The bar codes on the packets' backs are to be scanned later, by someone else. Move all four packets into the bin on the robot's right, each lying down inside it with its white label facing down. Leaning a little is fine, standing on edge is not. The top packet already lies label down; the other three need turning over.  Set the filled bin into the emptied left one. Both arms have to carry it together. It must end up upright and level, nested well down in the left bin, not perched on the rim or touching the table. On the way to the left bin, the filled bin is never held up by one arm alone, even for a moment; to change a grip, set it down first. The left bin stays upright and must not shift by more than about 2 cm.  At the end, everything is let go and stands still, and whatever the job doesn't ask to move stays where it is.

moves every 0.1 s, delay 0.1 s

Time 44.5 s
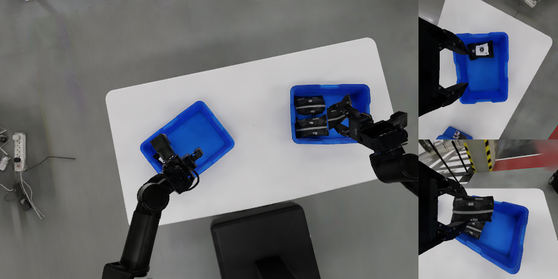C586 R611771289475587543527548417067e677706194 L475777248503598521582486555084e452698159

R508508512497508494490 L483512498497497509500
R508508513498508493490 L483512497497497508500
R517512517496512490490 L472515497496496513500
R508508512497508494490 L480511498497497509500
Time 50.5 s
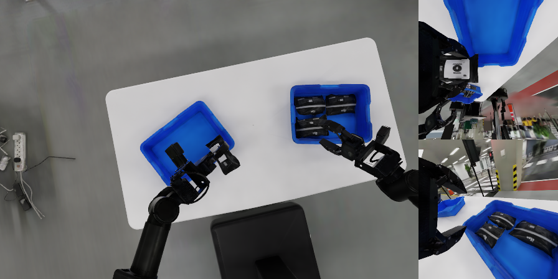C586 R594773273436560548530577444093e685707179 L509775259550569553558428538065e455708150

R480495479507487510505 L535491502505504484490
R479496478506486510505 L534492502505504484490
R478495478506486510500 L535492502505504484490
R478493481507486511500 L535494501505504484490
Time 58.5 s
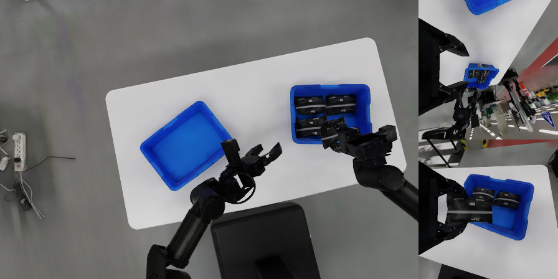C586 R611781273491597523527524407065e668718192 L554769261560559554569428503076e470722157

R519505514492511488490e482488532 L505499502502500510500
R519505513492510488490e482485533 L505500502502500511500
R520502513493509488490 L505499503502500510500
R516502511494508490490 L506499502502500507500
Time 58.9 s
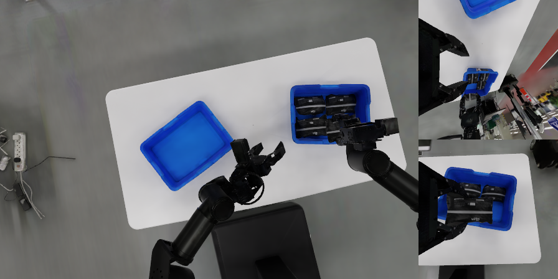C586 R618783276509599512516511402065e661715202 L554770261551566556578438502076e472723159

R513502509495507492490e488477527 L504499502502500506500
R508499507497504494490 L503500501501501504500
R508498507498502495490 L502498501500501503494
R506501505498503496490 L501500502500500503494
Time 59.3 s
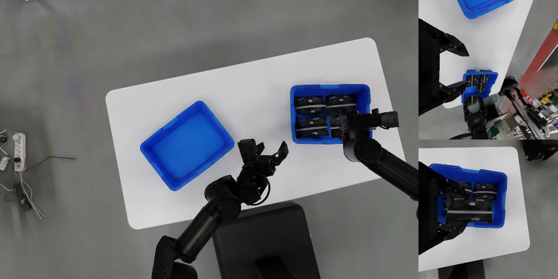C586 R623784279519598505509503400065e657709210 L556770262546569557583444501075e474723161

R506501504497504496490 L502500502501500503500
R505500504497503496490e491487513 L502501501501500503500
R507499505498503496490 L501500501501500503500
R507500505498503496490 L502499501501500503500
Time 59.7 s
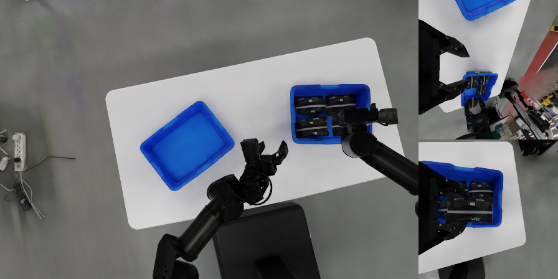C586 R626785280524597500504499400065e653706214 L556770262543570557585448501071e474723163

R504501503498502497490 L502498501
R501500502e496492507 L502498501
Re499492505
R501497502
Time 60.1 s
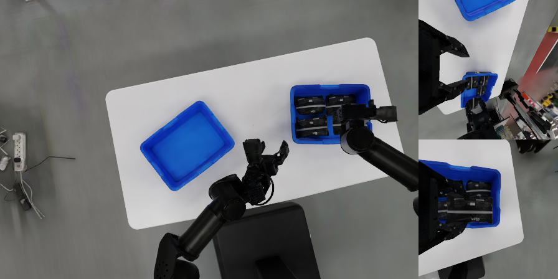C586 R627786281528596497501496400065e651704216 L556770262541571558586449501071e475723163

R500498501
hold
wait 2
R503514501 L502501500
R506529502 L503502501
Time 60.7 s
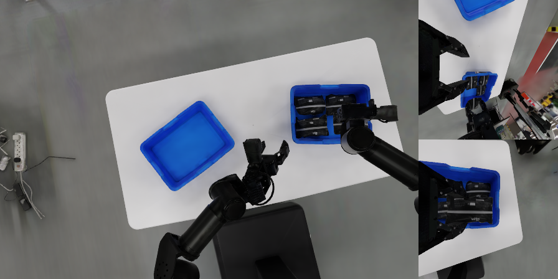C586 R628787282528596498502498400065e650704217 L556770263541570558586449500071e475723163

R507534499 L503503501
R507534499 L503504502
R508535500e487507500 L505504502
R506525498e491503501 L504502501
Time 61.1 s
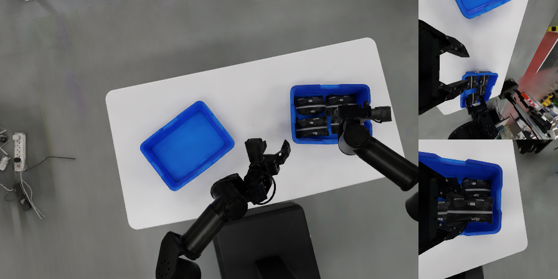C586 R630801282527596498501497400065e646707216 L558771263541571558586450500071e477724164

R506517500 L504502501
R504517502 L504503502
R504520499 L505505501500499501495
R505519498 L505504502500499501495
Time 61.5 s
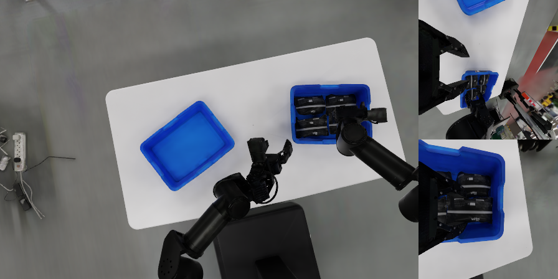C586 R632808283528596498502497400065e642709216 L560772264540571558587450501070e478725165

R502511498499500500514 L506505501499500500494
R501504498499500500511 L505505501
R501501499500500500508 L505504502
L506504502
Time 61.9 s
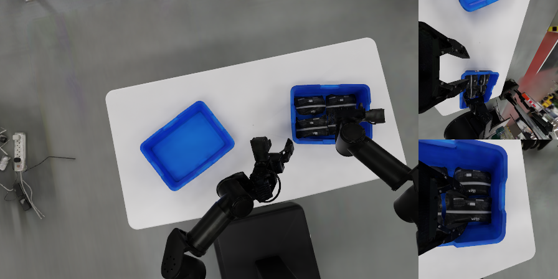C586 R633810283528596497502497400074e641710215 L562774264540571558587450501065e480725166

R498486501500500500511 L505504502
R495472502500500500511 L505504501
R494470506501499500508 L503503501
R494470505502495500500 L503503501
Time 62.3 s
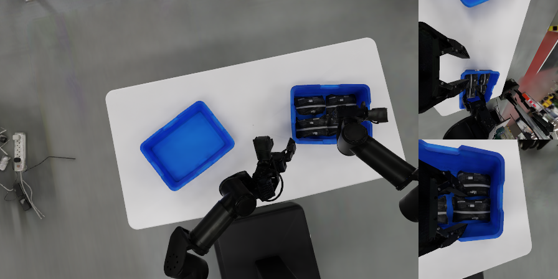C586 R632804283528596497502496400083e644708216 L564775265540571558587450501065e482726167

R496466502503493500500 L503503501
R496465502504492500500 L504502501
R500471500505489501500 L505503502500500500494
R504477498506485501500e536478494 L505504502500499500494
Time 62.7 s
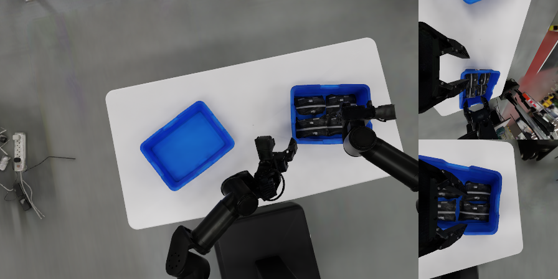C586 R630791284527596503511500401084e654702216 L566776265540571558587450501064e483726167

R512487495506483501495e539479489 L506504502500499500494
R514494493506482500495 L505505501
R516499491506482500492 L505506500
R515501490506482501495 L505506501
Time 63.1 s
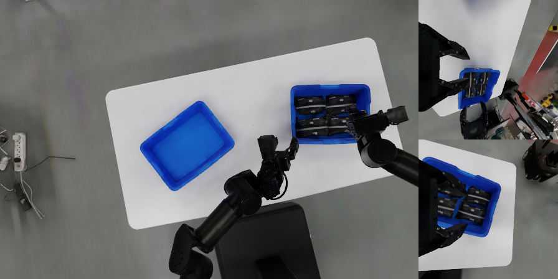C586 R634786283523595519534510407081e668695210 L568777266540571558587450501058e485727168

R516501490506482501493 L506505501
R517501490506483500495 L506505501
R516501489506483500493 L506504501
R516501489506482501494 L506504501
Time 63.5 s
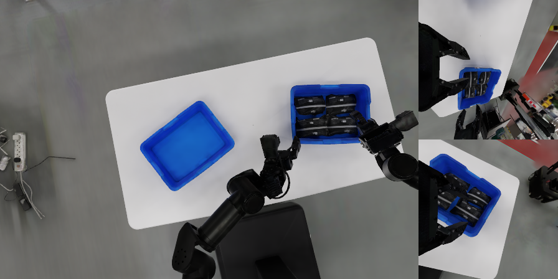C586 R640785281515593534557520420074e681690201 L570778267540571558587450502058e487728169

R517502489506483501492 L505504502500500500495
R518502489506483500495 L505504502500500500495
R517502489505483500493 L505504502500500500494
R518501490505483500495 L506504502
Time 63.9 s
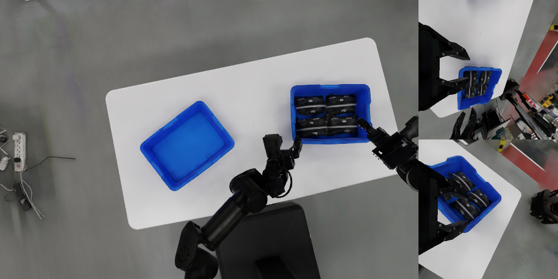C586 R647785278502589546576529442065e690683190 L573780267540571558587450501054e490728170

R518500491506483500493 L506505502
R519501490506484500495 L505504502
R520502490506484500492 L505504502
R520502490506484500494 L505504502
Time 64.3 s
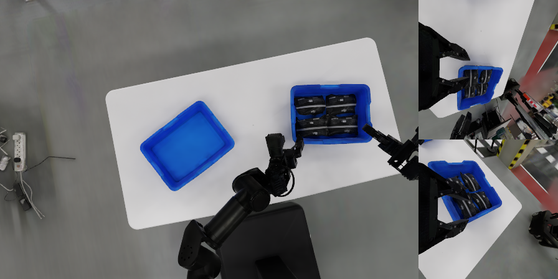C586 R652784275487583554588535467058e695677183 L575782268540571558587450501052e492729170

R515503493503491499500 L504503501
R513503493502492499495 L503503501
R508501494503489501500 L503503501
R515502494503491500500 L503503501
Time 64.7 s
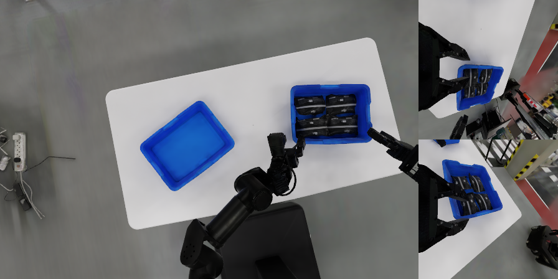C586 R655783273479580556591537482053e697675180 L576783268540571558587450501052e493729171

R510502496502495499500 L502502501
R507502495501495500495 L501501501500500500494
R506502495502493500495 L502501501500499500494
R511502496503493499500 L502502501
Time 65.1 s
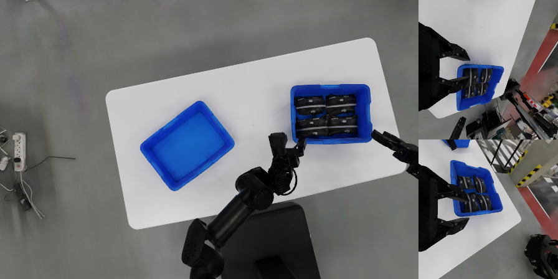C586 R658783272473578557592537493049e697673178 L577783269540571558587450501049e494729171

R509502495502493500500 L502503500e498496505
R509502496502495500500 L501504499e496495505
R506502497 L500502500
R503502497
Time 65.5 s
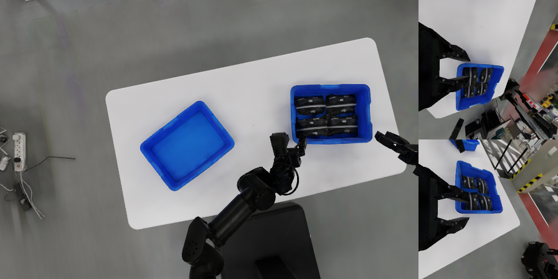C586 R661783271468576557593538502047e698673177 L579784269539571558587450502047e494728173

R501501498
hold
hold
hold
hold
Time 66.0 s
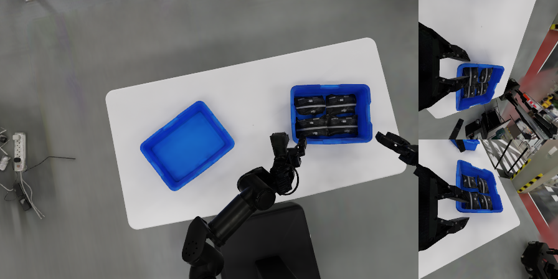C586 R662784271468576557593537502047e698673178 L579784269539571558587450502047e494728173

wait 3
R497510504 L500510505
R495518508 L501519508
R495516506 L501516506
R498512506 L503512505
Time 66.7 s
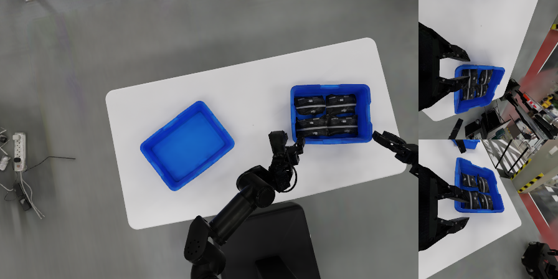C586 R660788273468576557593538502047e696676180 L578789271539571558587450502047e496728174

R498512507 L504510507
R496513507 L504511506
R498509504 L502508505
R499506504 L502506504
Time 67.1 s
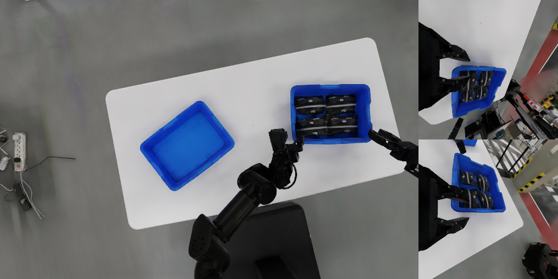C586 R659792275468576557593537502047e695680183 L580793273539571558587450502047e499728176

R498506504 L503505504e502495507
R497506505 L504505504e503495508
R498506505 L504505505
R498506505 L504505505
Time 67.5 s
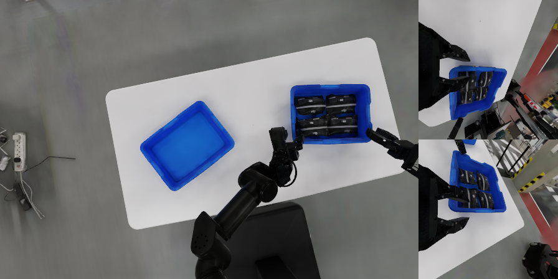C586 R658794276468576557593537502047e694681185 L580795275539571558587450502047e500727177

R499505503 L504503503
R499503502499500500460 L501501501500501500460
R501501501499500500460 L501500500500501500460
R500500502500500500463 L500500501500500500463
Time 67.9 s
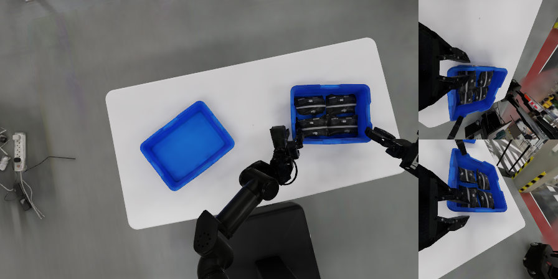C586 R658796277468576556593537502028e693683186 L581796276540571558587450502028e502726178

R500499502500501500482 L500501500500500500482
R500499502500501500483 L500501500500500500483
R500500502500500500483 L500501500500500500483
R500500501500500500483
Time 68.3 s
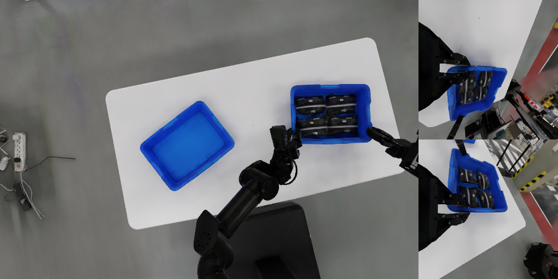C586 R658796277468576556593537502018e693683186 L581796276540571558586450502018e502726179

hold
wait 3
R499492501500499500490 L498493498
R497485502 L496485496500498500490
R485482511501493500490 L487483488500492500490
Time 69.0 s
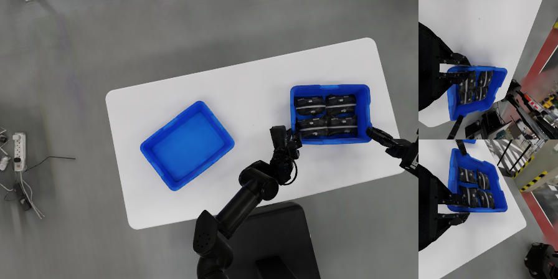C586 R657794276468577555593537502018e693682186 L581794275539571558587450503018e500727177

R474484518502487500490 L478485481501487499490
R480489514502490501490 L483492485500491499490
R480491514501491501490 L485493485500491499490
R474492516500488500490 L481491482500488499490
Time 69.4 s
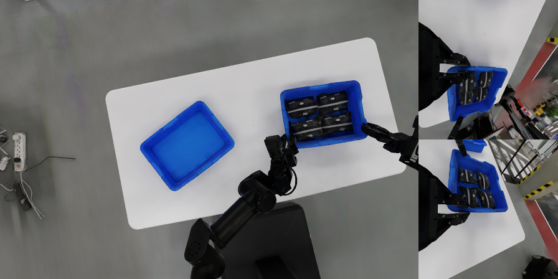C586 R649791281460577550591537516018e691683190 L573790269530572563586451515018e494730169

R474491517501489500490 L482493483500489499490
R474493517501490501490 L484495484501489499490
R470495518501488501490 L483496482501487499490
R472495517501489501490 L483498483500489499490
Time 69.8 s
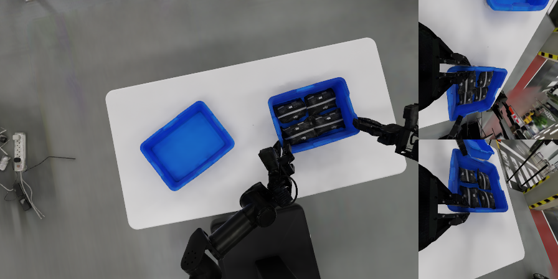C586 R637790286452577542587537531018e686685196 L565789262518571568582451530018e492734160

R472496516501489501490 L485499484500489499490
R469499517501488500490 L485501484500488499490
R470501516501489500490 L486503483499489499490
R469502515501489500490 L486503485500489499490
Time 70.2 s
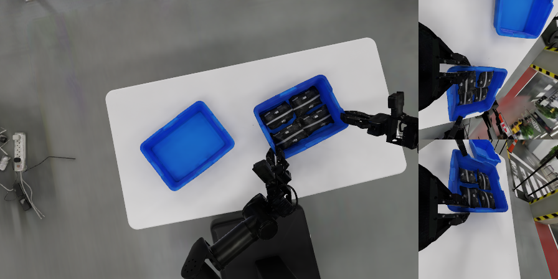C586 R626790291446577535582537544018e679689204 L559789256508571570577451541018e493737153

R468503516501489500490 L487503486500489499490
R474503513500491500490e474513517 L490503488500491499490
R486507508500495500490e481513509 L496507493500495499490
R493510507 L500511496
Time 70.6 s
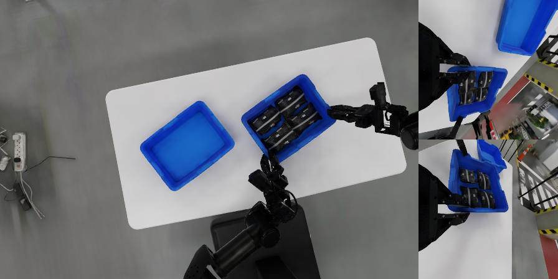C586 R615792295442577527575537555018e669693212 L553792252499571570570451551018e494739148

R498510504 L501510498
R500505503 L502506499
R501503502 L504504499
R501504502 L503505498
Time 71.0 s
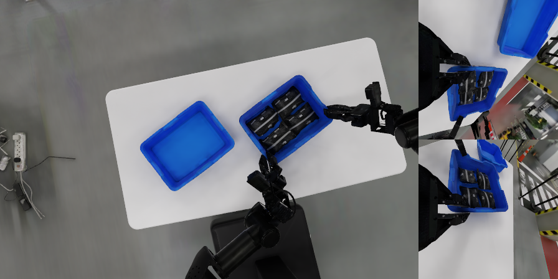C586 R614796296442577527575538555017e665696213 L552795251498571570570451552018e495739147

R501502502 L503503498
R501501501 L503502498
L503502498499500499517
L502502498499500499517
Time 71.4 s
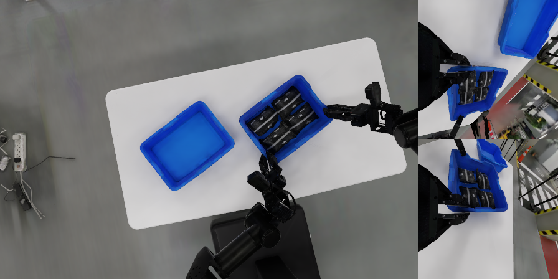C586 R614796297441576527574538555017e665696213 L553796252498571571570450552019e496739147

L502502498499500499515
L500499500500499500507
hold
hold
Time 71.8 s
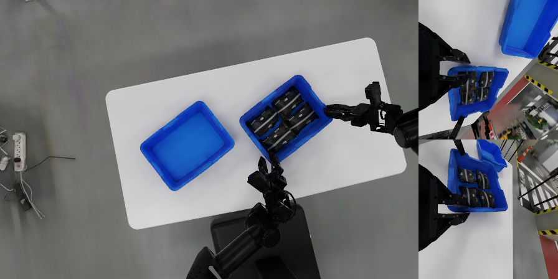C586 R614796297441576528574537555017e665696213 L553796251498571570569450552033e496739146

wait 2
L500491492
L500483484
L495481495497502500500
L487485509493503501500
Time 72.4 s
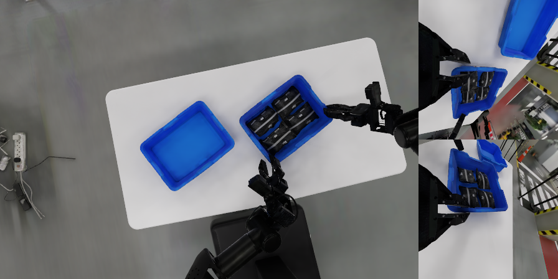C586 R614796297441576528574537555017e665696213 L553793246499574568570452553034e493738147

L479484527493502502506
L478486534492502503506
L479489532493502503505
L478488533493502503505
